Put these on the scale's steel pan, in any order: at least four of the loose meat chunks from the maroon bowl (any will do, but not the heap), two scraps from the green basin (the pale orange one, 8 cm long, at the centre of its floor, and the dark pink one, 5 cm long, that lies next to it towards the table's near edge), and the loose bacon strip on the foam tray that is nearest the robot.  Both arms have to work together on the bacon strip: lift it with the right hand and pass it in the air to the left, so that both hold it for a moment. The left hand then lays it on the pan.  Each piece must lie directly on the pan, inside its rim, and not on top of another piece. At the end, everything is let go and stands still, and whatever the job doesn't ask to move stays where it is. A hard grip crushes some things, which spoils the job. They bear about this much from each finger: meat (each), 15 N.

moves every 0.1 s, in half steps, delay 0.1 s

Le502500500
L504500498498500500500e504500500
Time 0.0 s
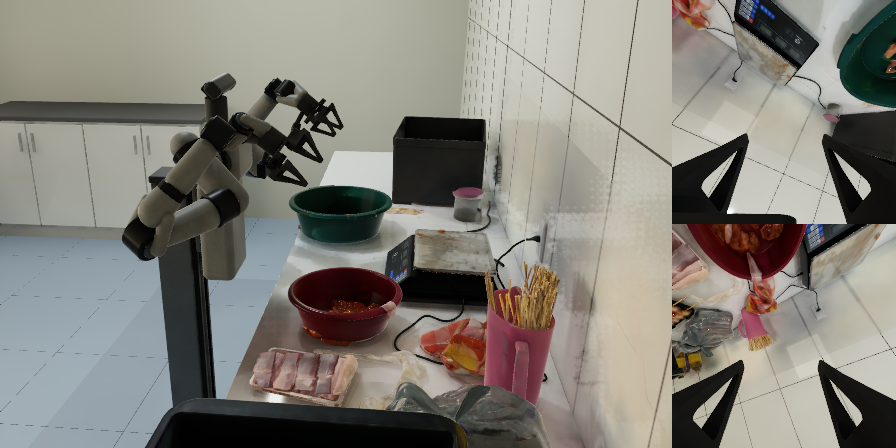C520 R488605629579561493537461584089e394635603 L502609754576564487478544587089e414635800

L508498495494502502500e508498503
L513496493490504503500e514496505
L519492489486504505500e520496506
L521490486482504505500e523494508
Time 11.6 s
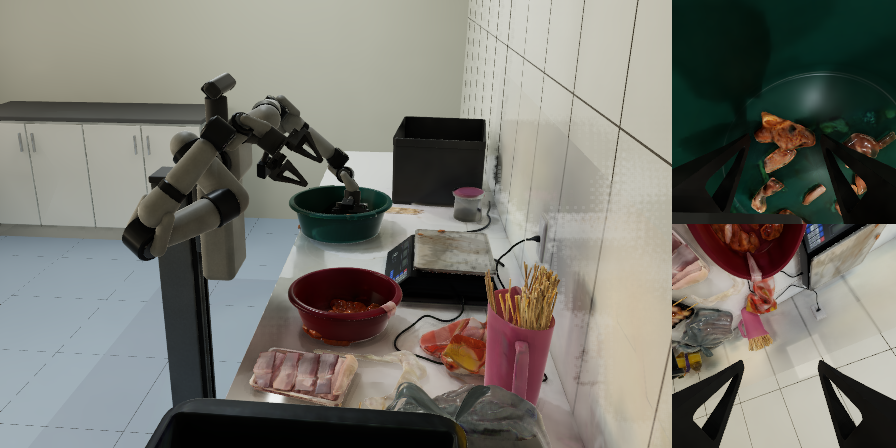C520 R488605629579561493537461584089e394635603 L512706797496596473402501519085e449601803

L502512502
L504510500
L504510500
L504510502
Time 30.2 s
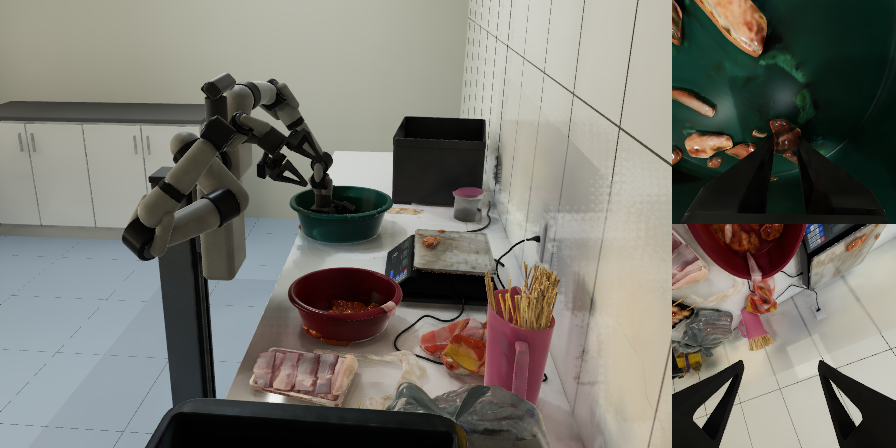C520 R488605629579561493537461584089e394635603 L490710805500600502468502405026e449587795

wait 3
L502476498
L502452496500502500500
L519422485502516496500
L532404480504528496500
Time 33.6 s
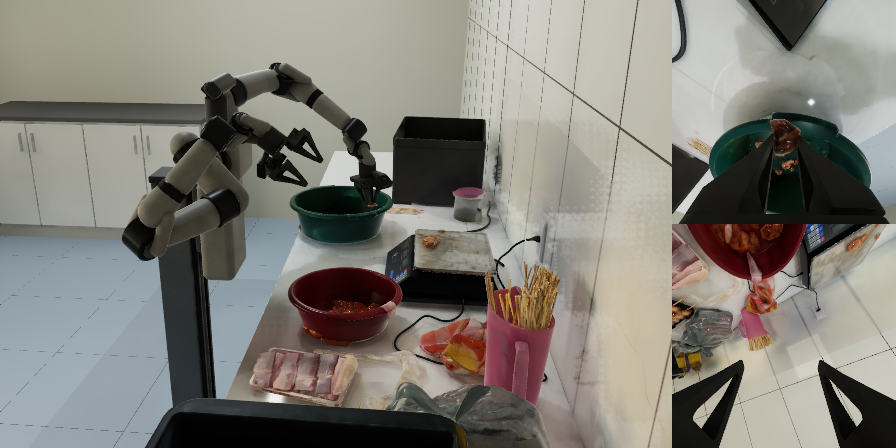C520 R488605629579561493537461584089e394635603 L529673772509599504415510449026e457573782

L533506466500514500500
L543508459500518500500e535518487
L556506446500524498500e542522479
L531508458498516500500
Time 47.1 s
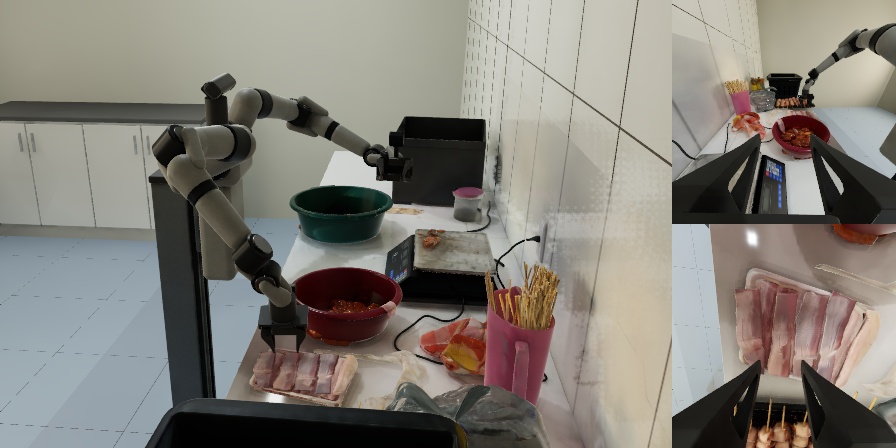C520 R470691572501599516600499499048e416582597 L539631713483500401401500517059e469600788

R474518502490500501500
R480514500492500501500
R476518502492500501500
R471522506494500502500
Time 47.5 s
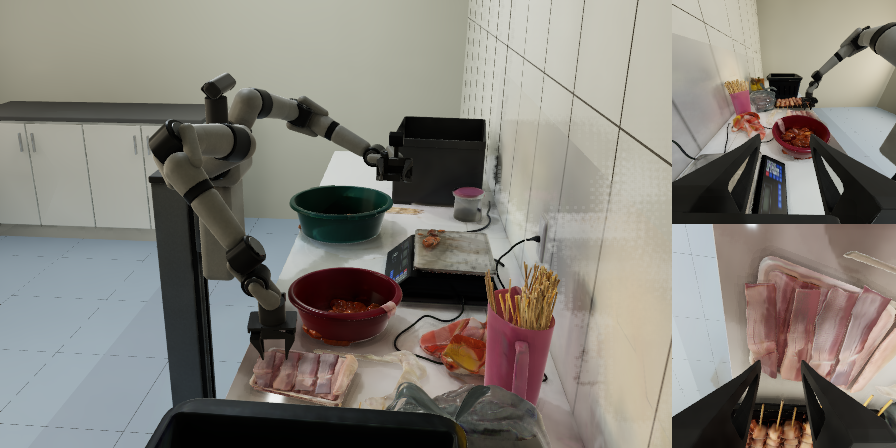C520 R465695572501600508600499499048e415580598 L539631713483500401401500517059e469600788

R478516504494502502500
R482512501494502502500
R486510503
R484512503496500502500
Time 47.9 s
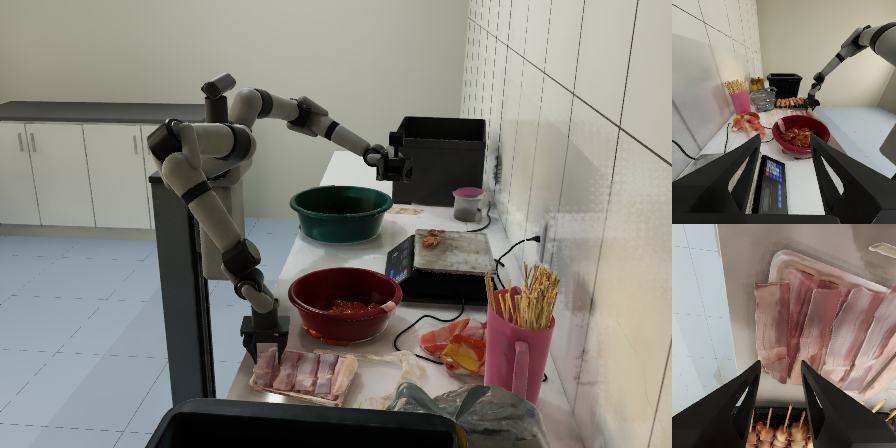C520 R461698572501600504600499498048e414580598 L539631713483500401401500517059e469600788

R484512503
R484510505496500502500
R488508501
R494504504
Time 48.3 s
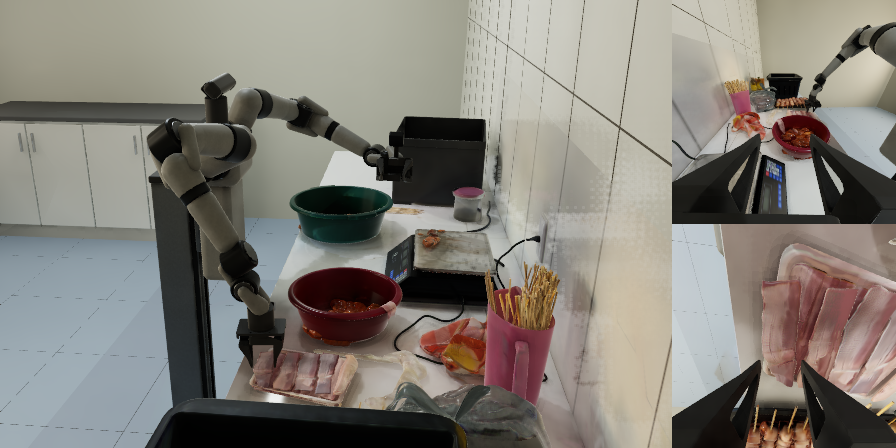C520 R459700572500600501600500499048e414580599 L539631713483500401401500517059e469600788

R496502502
R496502502
R496502502
R496502502
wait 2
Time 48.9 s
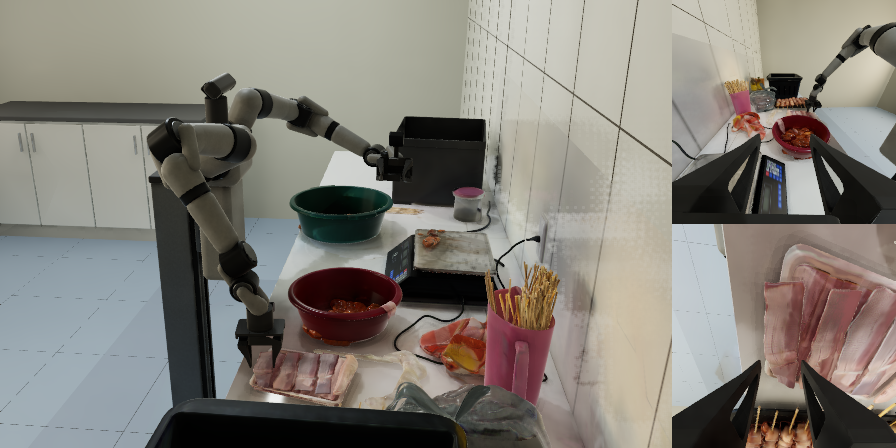C520 R459700573500600501600500498048e414580599 L539631713483500401401500517059e469600788

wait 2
R500506500
R502512498500498500500
R502514498
R504514498
R504512496498498498500
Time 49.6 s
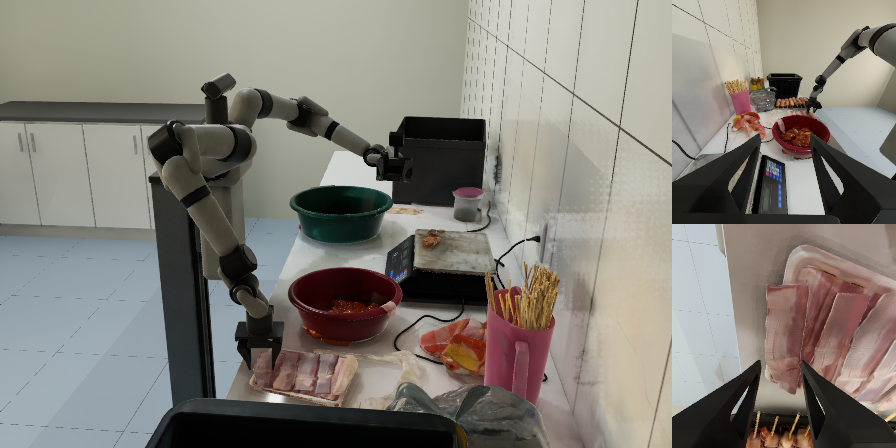C520 R458702573500600502600500499048e415581598 L539631713483500401401500517059e469600788

R502512494
R504512496
R502514496
R502514496
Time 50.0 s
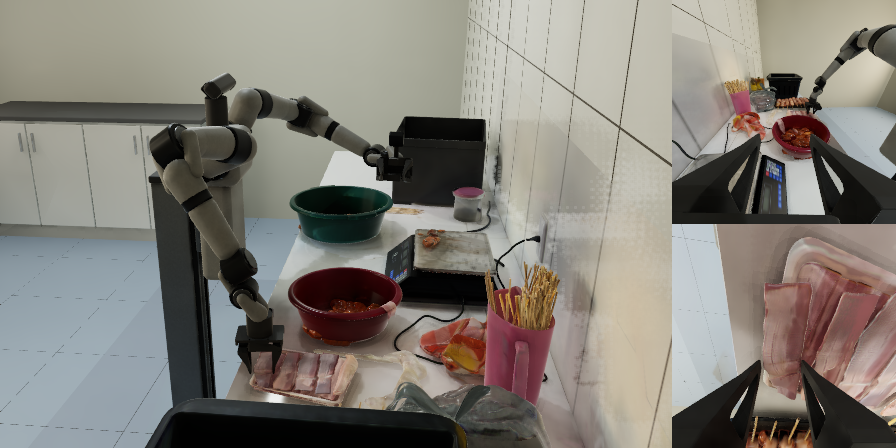C520 R458704573500600501600500500048e415582597 L539631713483500401401500517059e469600788

R500500500
R500500500
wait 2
R500500496500500500495
R500500496500500500495
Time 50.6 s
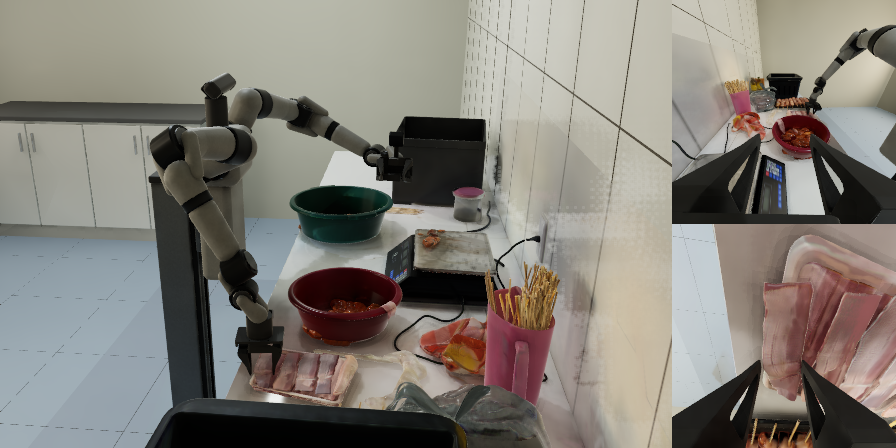C520 R458705573501600501600499500047e415583597 L539631713483500401401500517059e469600788

R500500500500500500494
R498500500500500502494
R498502500500500502494
R498502500500500500494
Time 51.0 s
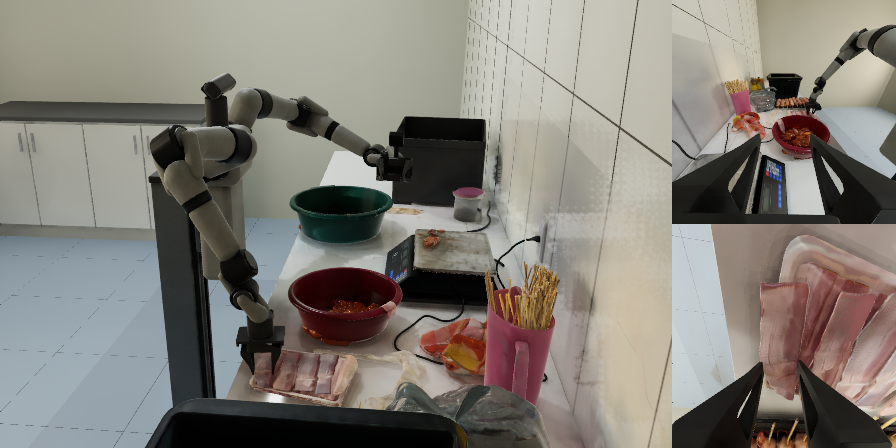C520 R459704573501600501600499500039e415583597 L539631713483500401401500517059e469600788

R498502500500500500494
hold
R496502500
hold
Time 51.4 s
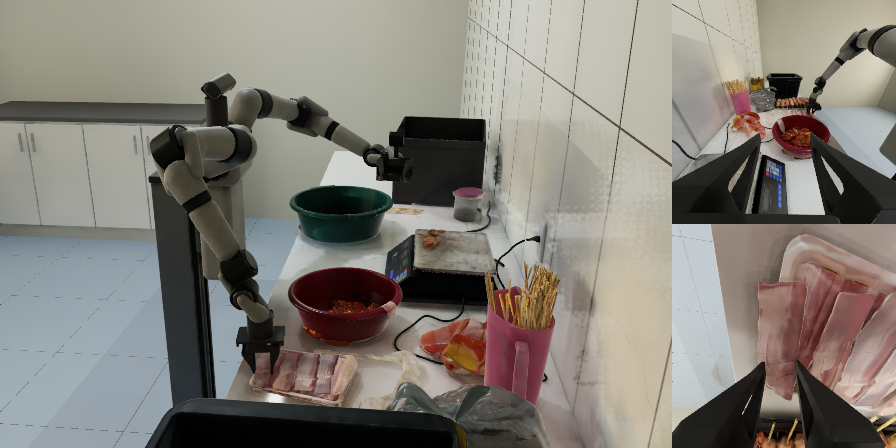C520 R459704573501600501600499500035e415583597 L539631713483500401401500517059e469600788

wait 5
R498478500
R498454500502500500500
R500414500516502499500
R512384505528504496500
R515372493529504494500
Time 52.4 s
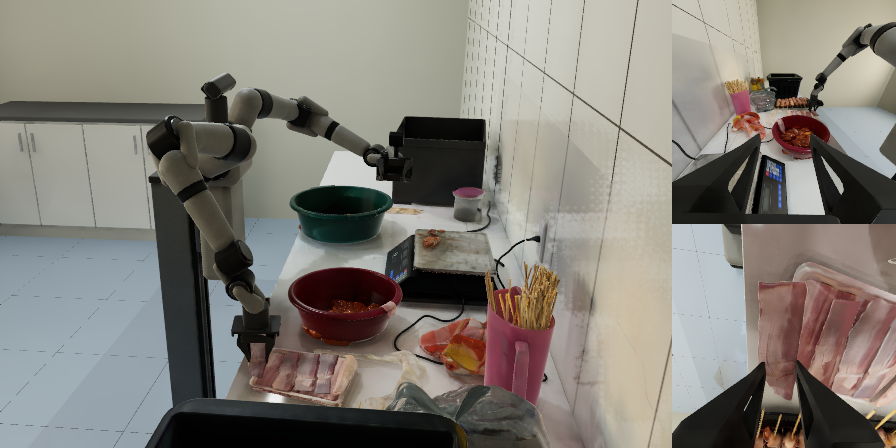C520 R456695575499600510600501500035e413578600 L539631713483500401401500517059e469600788

R515374493529504492500
R517408507527502494500
R523436516520500496500
R519468518512498495500
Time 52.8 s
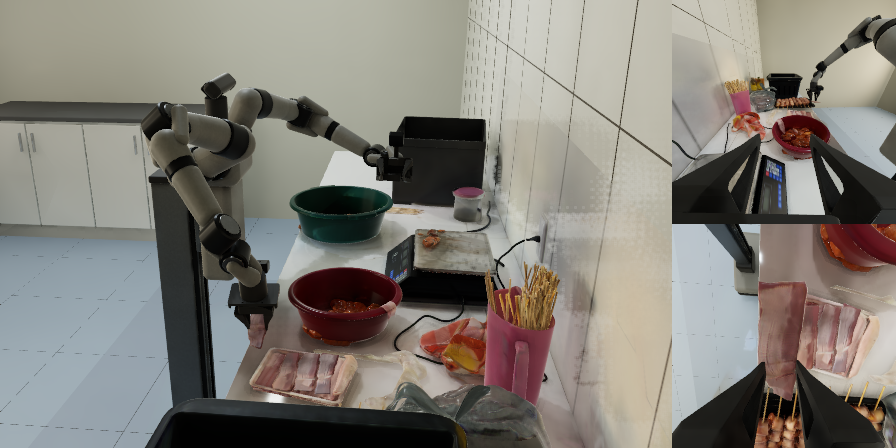C520 R458676574502596528600499496035e410572603 L539631713483500401401500517059e469600788

R513482507504498496500
R510488501
R510490503
R512490503
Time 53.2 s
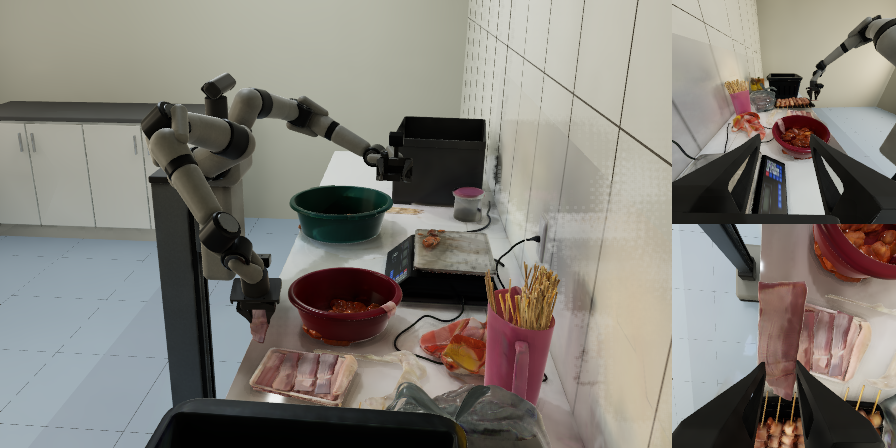C520 R458674575502595532600499496035e410572603 L539631713483500401401500517059e469600788

R512490503
R510490503
R506494502
R502496502
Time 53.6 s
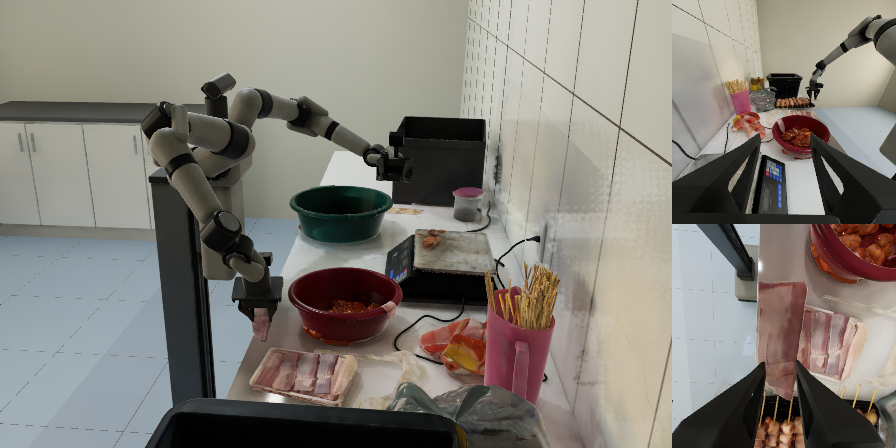C520 R459673575503595532600498496035e410572603 L539631713483500401401500517059e469600788

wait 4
R511480513510502499500
R520462526520502498500
R531460537520502496500
R533468545520502498500
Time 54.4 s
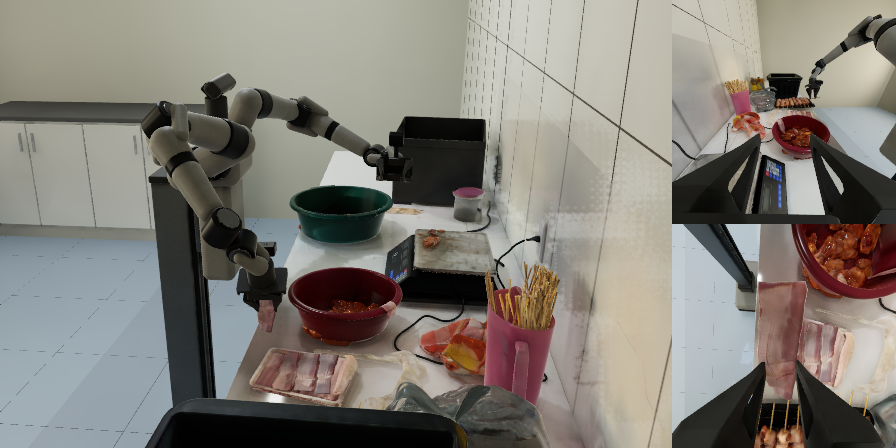C520 R463668580505591541600497495035e410571603 L539631713483500401401500517059e469600788

R538470555522502498500
R526482532512502499500
R527490534510502501500
R536492547516504501500
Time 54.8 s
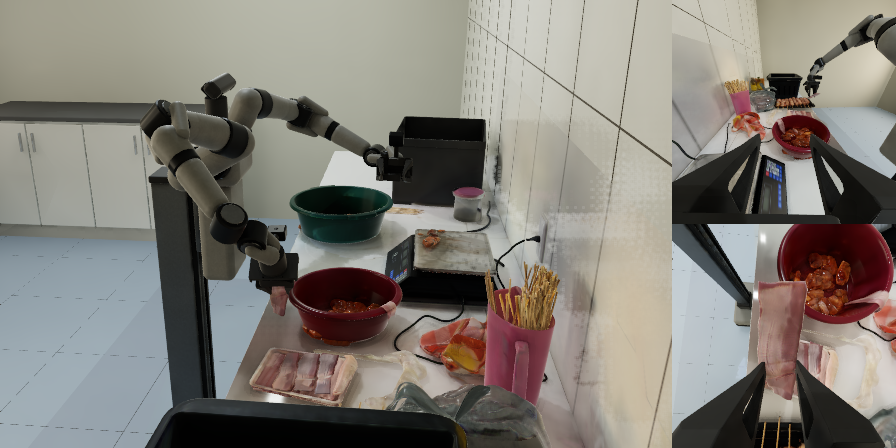C520 R469662588506586551600496494035e410571603 L539631713483500401401500517059e469600788

R547486562520502498500
R527494538512502499500
R527494538512502501500
R538492547516504501500
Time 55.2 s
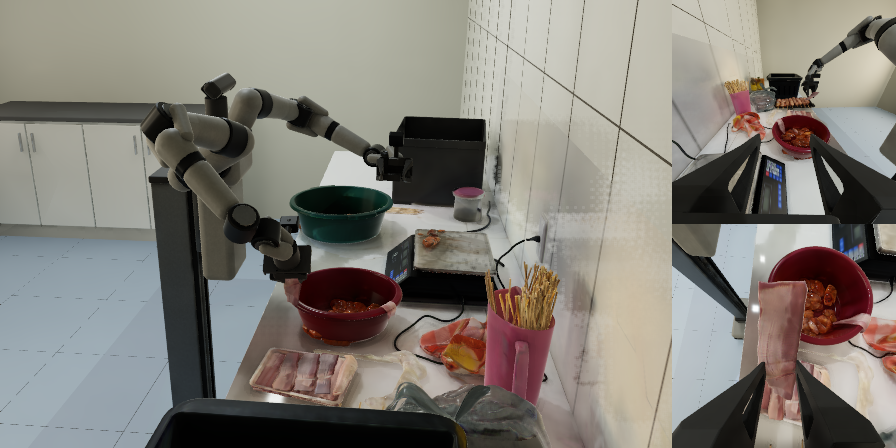C520 R476659598508579560600496492035e411572602 L539631713483500401401500517059e469600788

R547488562520502498500
R527496540514500499500
R527496538514502501500
R538492549518504501500
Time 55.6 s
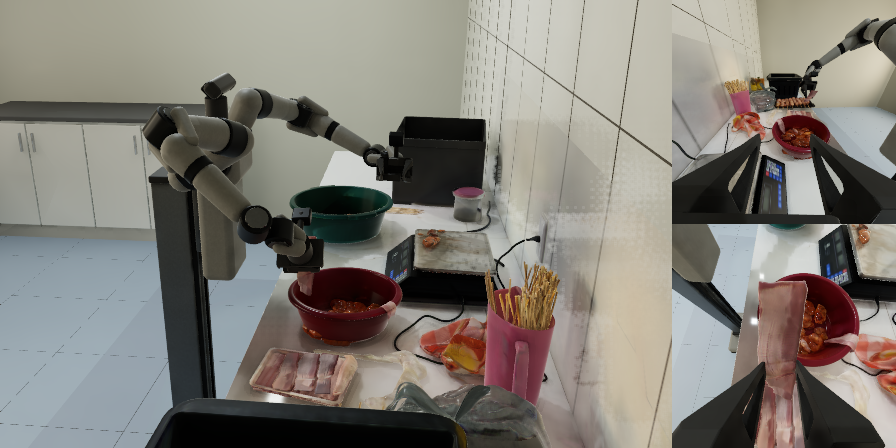C520 R483657607509572569599496491035e412574601 L539631713483500401401500517059e469600788

R545488564520502500500
R527496540512500499500
R529494538514502499500
R538490549518504499500
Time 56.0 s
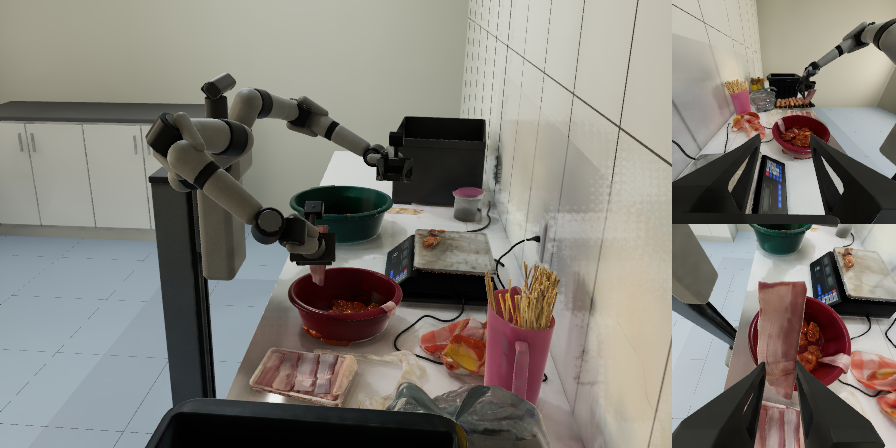C520 R490655617511564576599496490035e414577599 L539631713483500401401500517059e469600788

R545490562520502500500
R531494543514502501500
R531494541514502499500 L497500486
R540492547516504499500 L494500471
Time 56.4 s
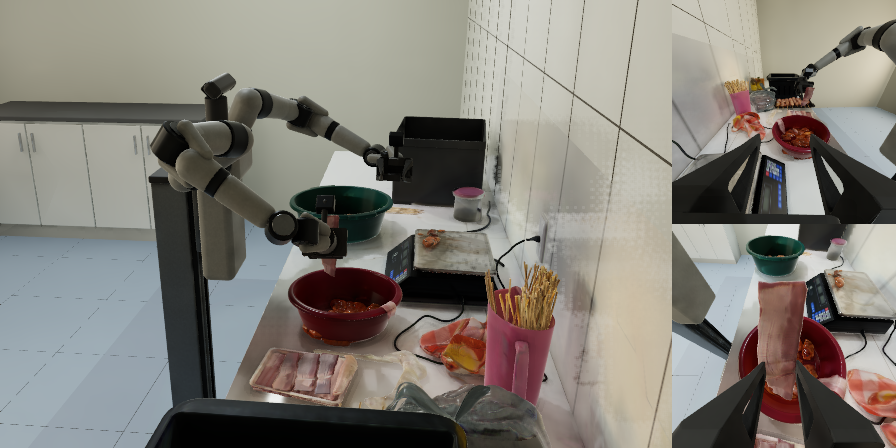C520 R496652626511554583599497489035e416581597 L539631713483500401401500517059e469600788

R549488562522504498500 L493498463
R533494543514504499500 L494502473
R531496539514504501500 L494504471
R540492547518506501500 L495504463
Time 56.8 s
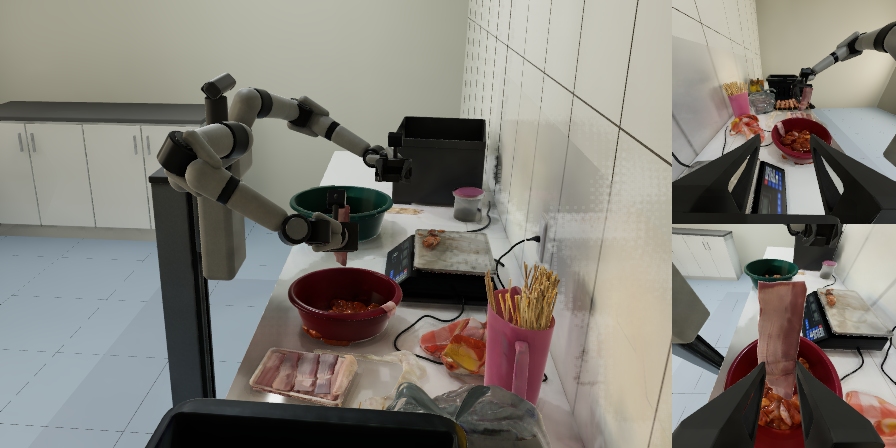C520 R503650636512544589599497488035e420586595 L538630707483499401401500517059e470600788

R549490560520504500500 L490502451
R533496543514504499500 L493500465
R533496541514504499500 L494502469
R540496547518506501500 L493504463
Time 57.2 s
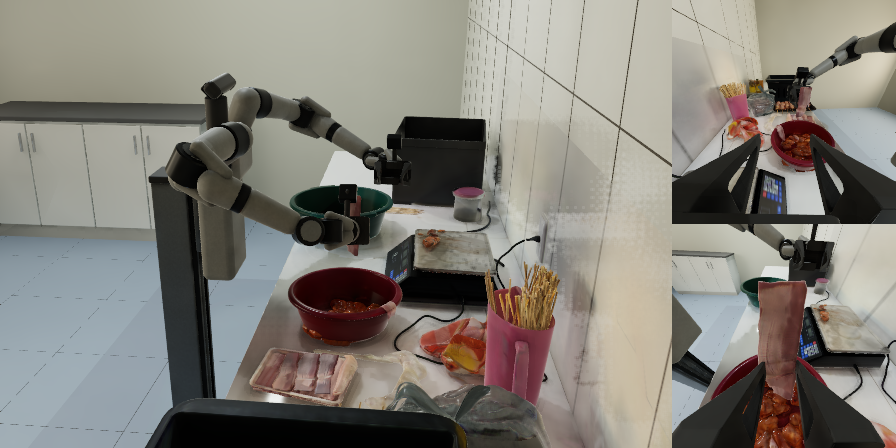C520 R510647645514534593599497487035e423591594 L537630701482499402402500518059e471600786

R547492560522504500500 L489504455
R531500541514504501500 L491504465e506512496
R533500537514504501500 L495504467e506512496
R543498545518506501500 L497502464
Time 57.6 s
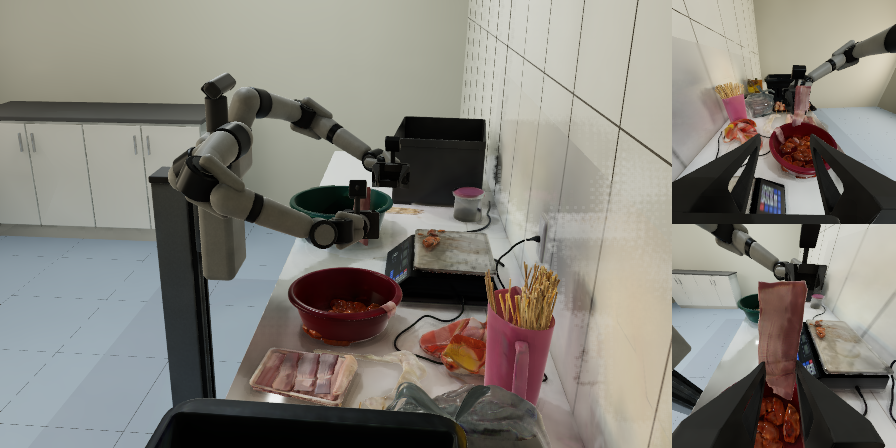C520 R517644655515522596599497485035e429599593 L535630693482499402402501518059e473601785

R546494556520506502500 L493508459
R531500539514504503500 L491508467
R528500528512504503500 L492508473
R530502526510506503500 L496506476
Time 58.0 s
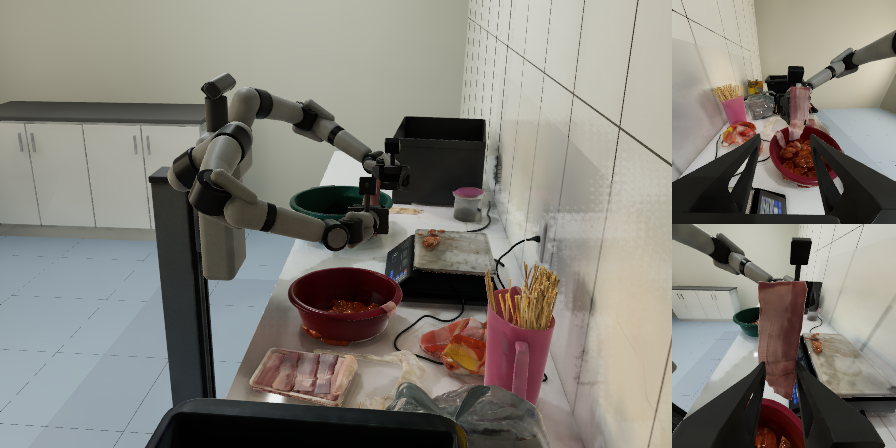C520 R524642664516511598599498484035e435606594 L534630687483499402401501517059e475602783

R526504528510504503500 L494506475
R522504522508504503500 L494504479
R521506516506504502500 L495504484
R517506513506504502500 L497504486
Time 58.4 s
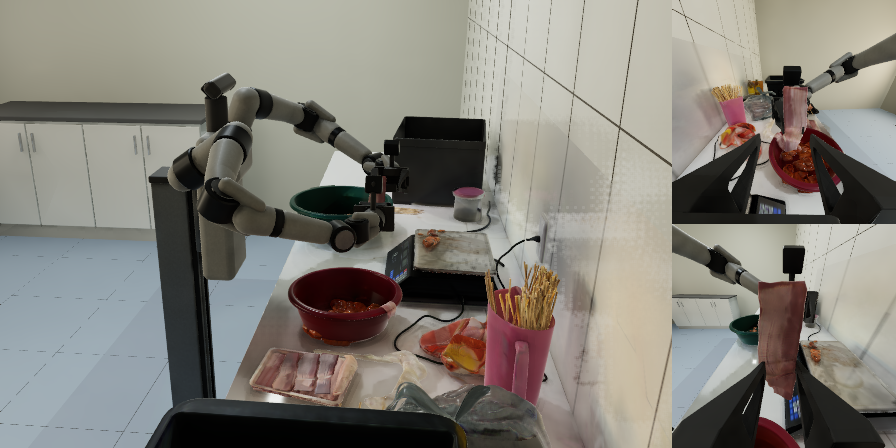C520 R528640669516504599599499484035e438611595 L534630683483499401401501517059e475603782

R515508509506504502500 L497504488
R513508509504504504500 L497504490
R513506509504504504500 L497506490
R515506509504504502500 L497506488
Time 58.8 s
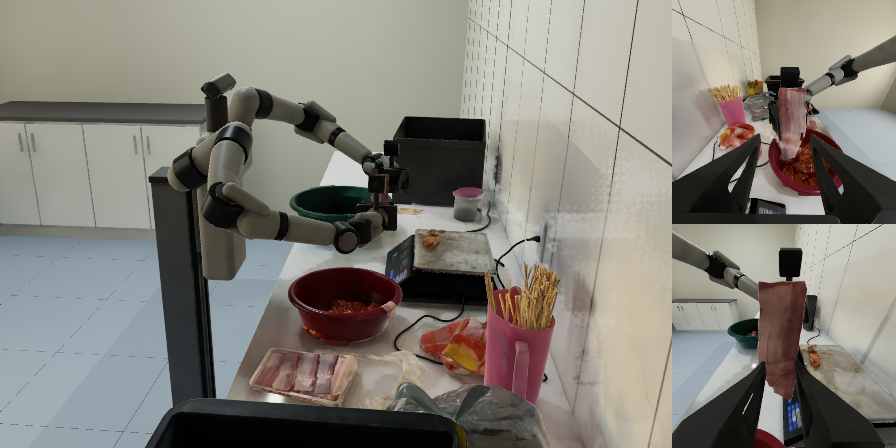C520 R529640672517501599599499483035e440614596 L533630681483499401401501517059e476603782

R514506505 L497504490
R510508501 L498504494
R506510498 L500504498
R506510498 L500506498
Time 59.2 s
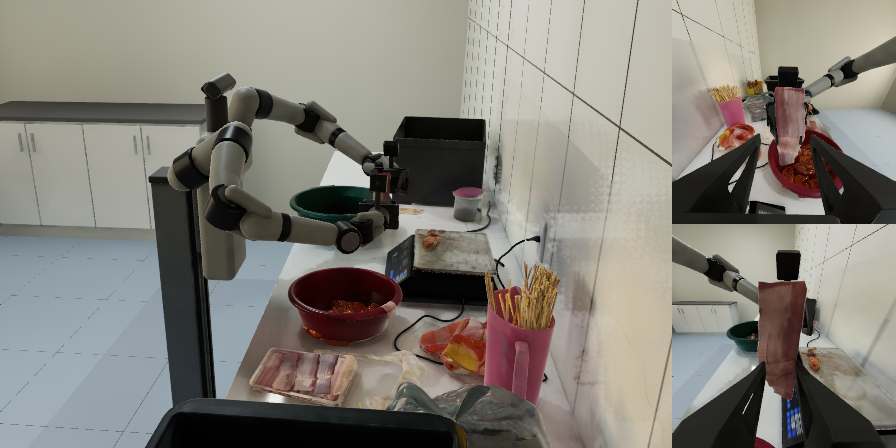C520 R530639673517499599599499483035e441615596 L533630680483499402402500517059e476603781

R506510498 L500506498
R506510498 L500506498
R504510498
R502506498
hold
